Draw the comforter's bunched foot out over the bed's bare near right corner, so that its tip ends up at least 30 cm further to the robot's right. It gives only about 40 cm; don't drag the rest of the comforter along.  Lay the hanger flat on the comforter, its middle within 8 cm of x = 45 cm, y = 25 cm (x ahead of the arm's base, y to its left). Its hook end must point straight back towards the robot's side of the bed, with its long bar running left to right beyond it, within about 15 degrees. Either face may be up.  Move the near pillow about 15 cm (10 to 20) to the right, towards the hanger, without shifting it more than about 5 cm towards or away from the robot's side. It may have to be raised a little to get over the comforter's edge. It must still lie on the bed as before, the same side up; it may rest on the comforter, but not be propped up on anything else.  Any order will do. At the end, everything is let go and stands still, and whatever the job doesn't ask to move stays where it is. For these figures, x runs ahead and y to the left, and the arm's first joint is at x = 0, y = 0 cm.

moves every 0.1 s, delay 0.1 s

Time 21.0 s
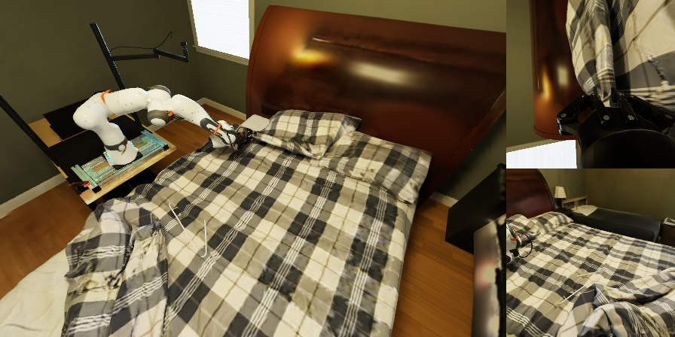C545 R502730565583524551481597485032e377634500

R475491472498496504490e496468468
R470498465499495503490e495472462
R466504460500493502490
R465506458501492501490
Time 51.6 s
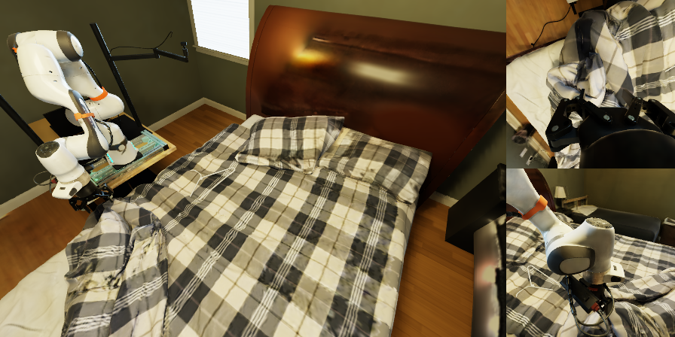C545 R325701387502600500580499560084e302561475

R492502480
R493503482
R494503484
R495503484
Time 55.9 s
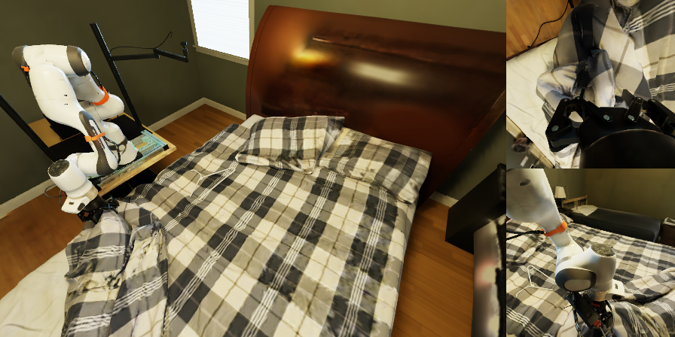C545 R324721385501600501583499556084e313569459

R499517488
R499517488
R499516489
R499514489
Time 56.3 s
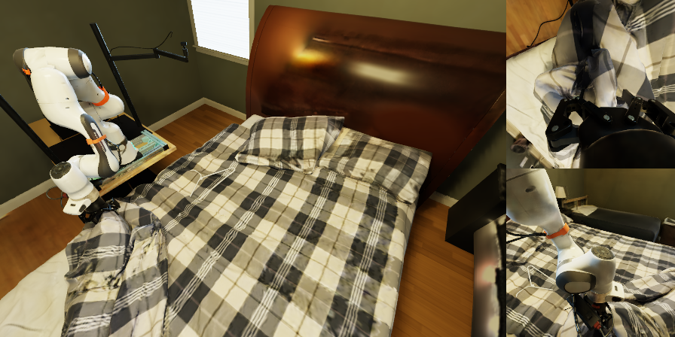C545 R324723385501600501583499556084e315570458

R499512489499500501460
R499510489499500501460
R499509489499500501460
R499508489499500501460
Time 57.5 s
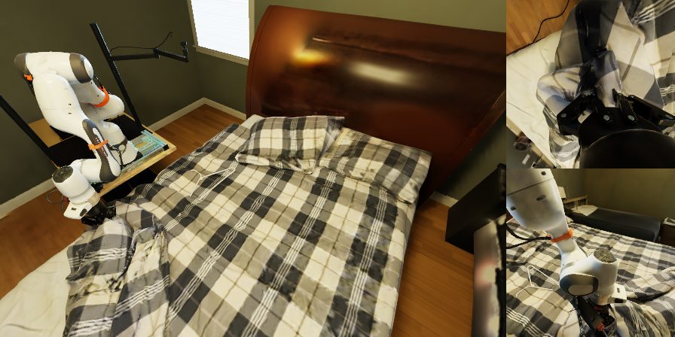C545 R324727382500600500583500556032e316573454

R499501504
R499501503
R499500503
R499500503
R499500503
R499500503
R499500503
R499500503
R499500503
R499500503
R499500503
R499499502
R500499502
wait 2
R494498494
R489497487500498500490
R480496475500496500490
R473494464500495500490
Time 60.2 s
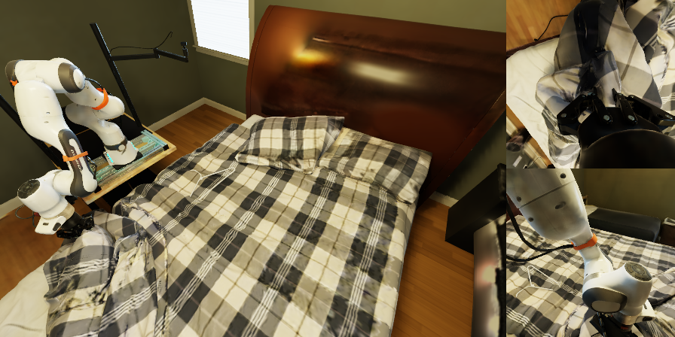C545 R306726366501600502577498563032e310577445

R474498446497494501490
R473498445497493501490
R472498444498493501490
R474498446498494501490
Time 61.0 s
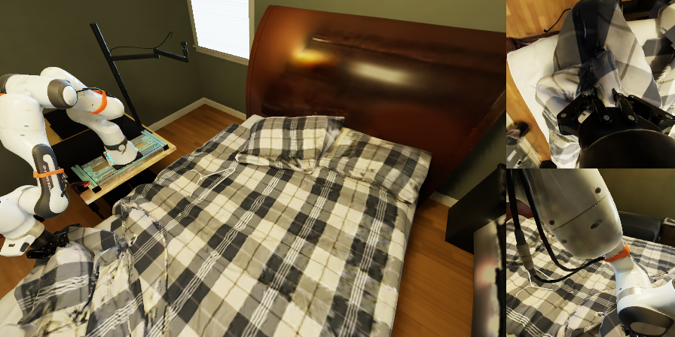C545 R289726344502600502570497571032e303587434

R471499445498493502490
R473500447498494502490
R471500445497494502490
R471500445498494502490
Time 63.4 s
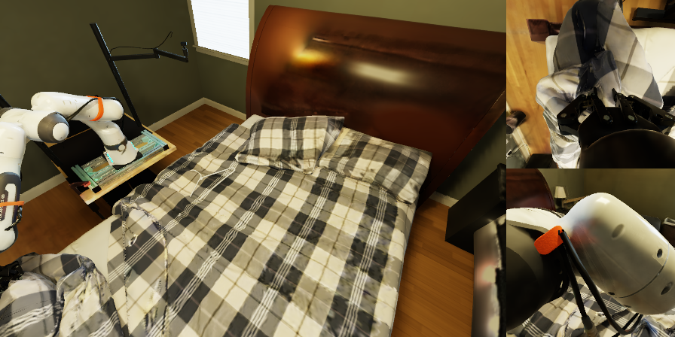C545 R267726313501600501558498581032e291612419

R499500493
R499500496
hold
hold
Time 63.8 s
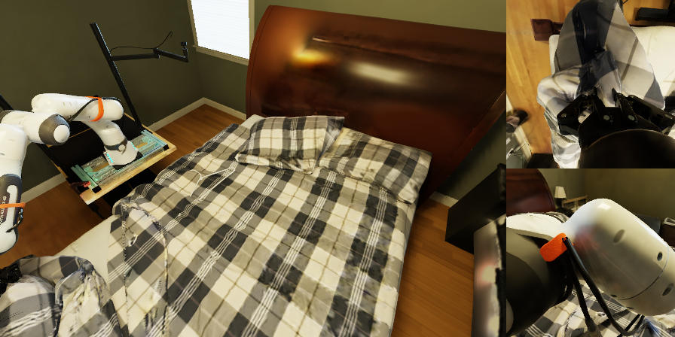C545 R267726311500600500558500581031e291613419

hold
hold
hold
R499499501500500500540
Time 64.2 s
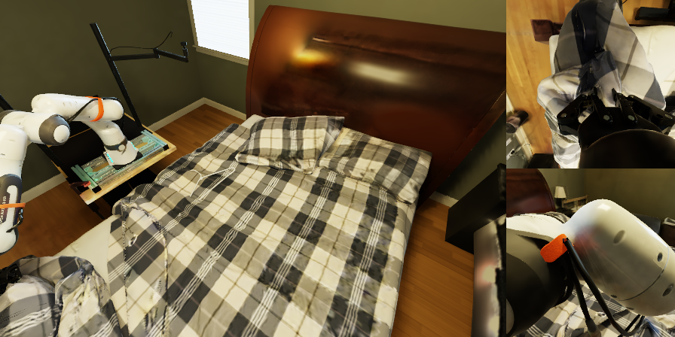C545 R266726311500600500559500581031e291614419

R500499501500500500540
R500499501500500500540
R500498501500499500540
R500497500500499500538
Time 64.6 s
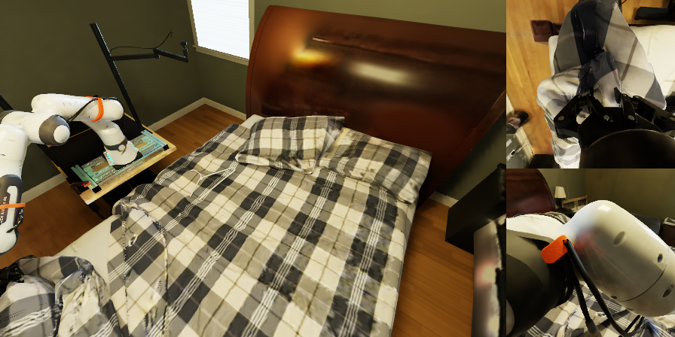C545 R266727311500600500559500581051e291614419

R500497500500499500530
R500497500500499500522
R500497500500499500513
R500497501500499500505
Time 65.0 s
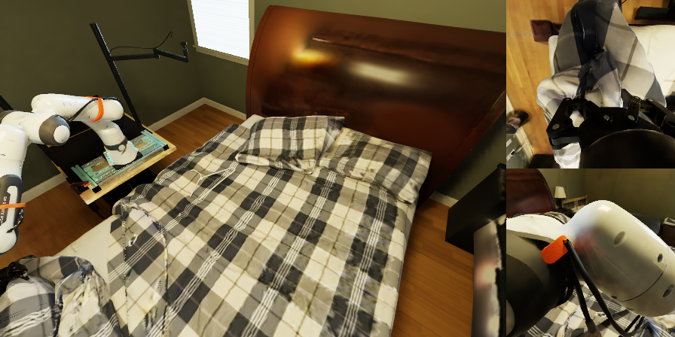C545 R266727311500600500559500581082e291614419

R500498501
R500498501
R500498501
R500498501
R500498502
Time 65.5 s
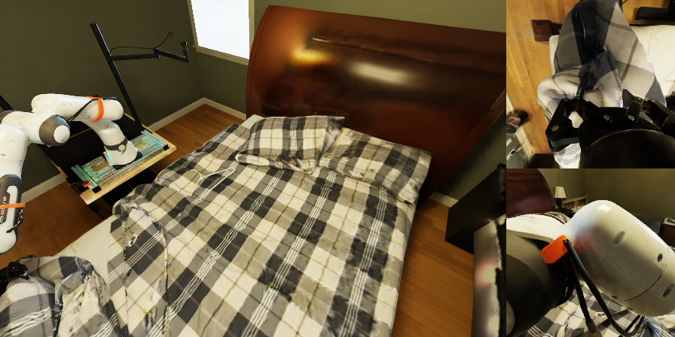C545 R266726311500600500559500581084e291614419

R500499502
R500499502
R500489502
R500478502
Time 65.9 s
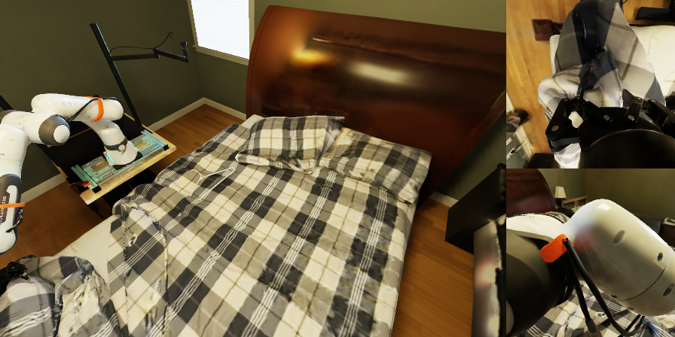C545 R266726311500600500558500581084e291613419

R500461503
R500448504
R499440505
R499438506
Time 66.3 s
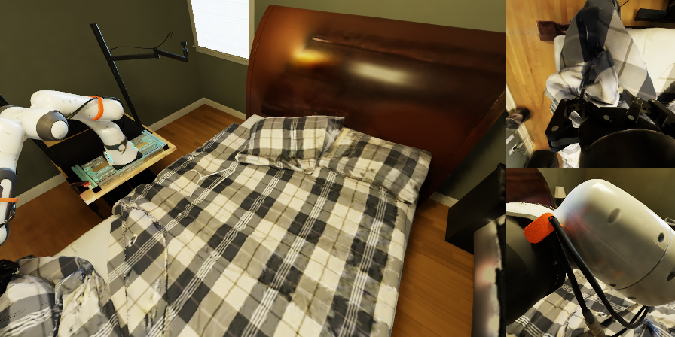C545 R267713310500600499558500582084e291608421

R499445507
R500453507
R500465506
R500474505
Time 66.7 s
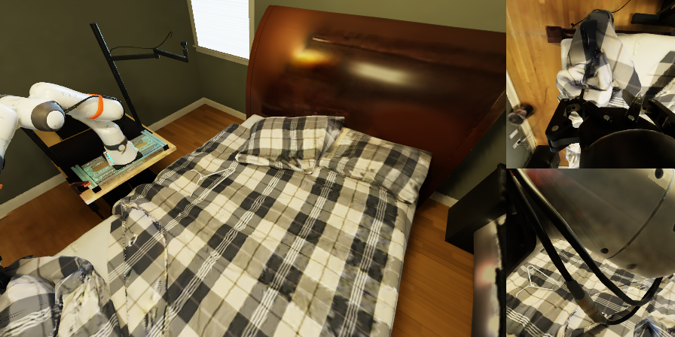C545 R266696310501600499557500582084e291600425

R500484504
R500490503
R500496502
R500499502
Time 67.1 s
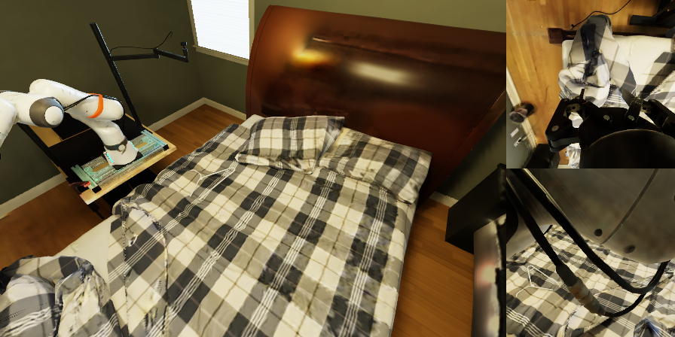C545 R266691311501600499557500582084e291598426

hold
hold
hold
hold
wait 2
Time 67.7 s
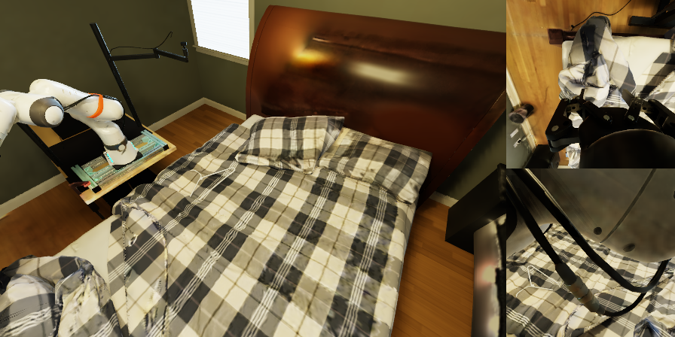C545 R266691311501600500558500582084e291598426

hold
hold
hold
R499502500
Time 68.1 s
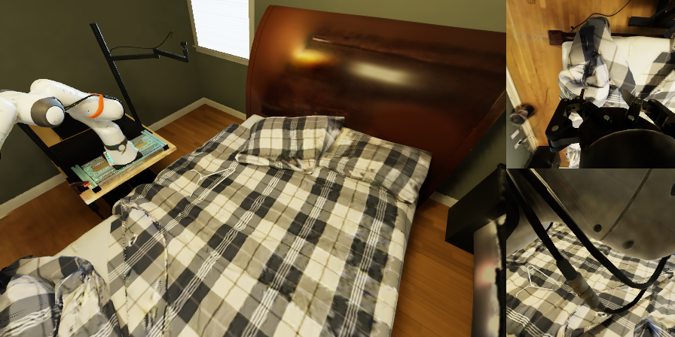C545 R267691311500600500558500581084e292598426

R499502500
hold
R500502500
hold
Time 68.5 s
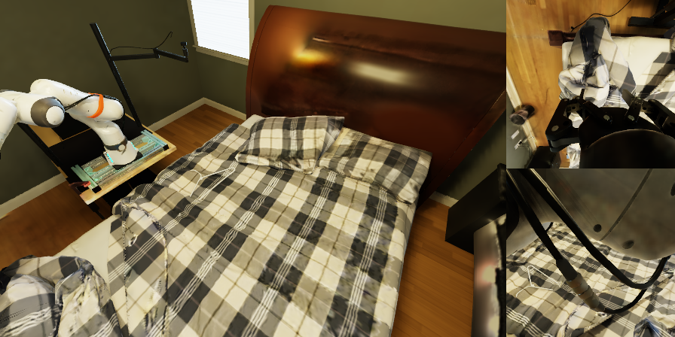C545 R266691311500600500559500581084e292598426

hold
hold
hold
hold
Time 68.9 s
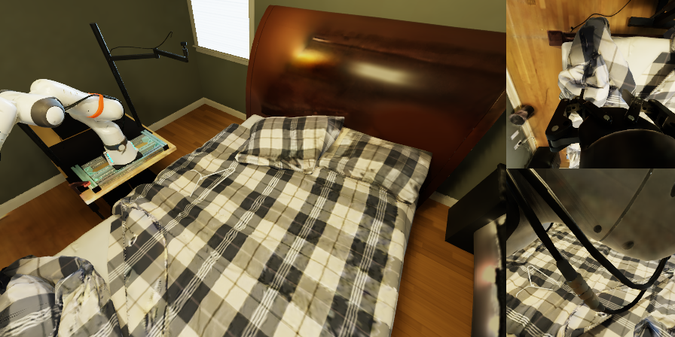C545 R266691311500600501559500581084e292598426

hold
hold
hold
hold
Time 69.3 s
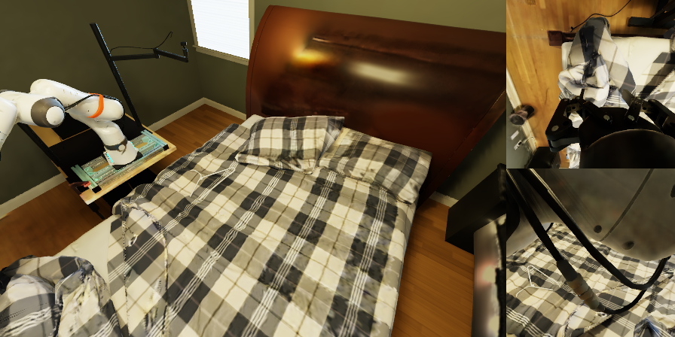C545 R266691311500600501559500581084e292598426

done
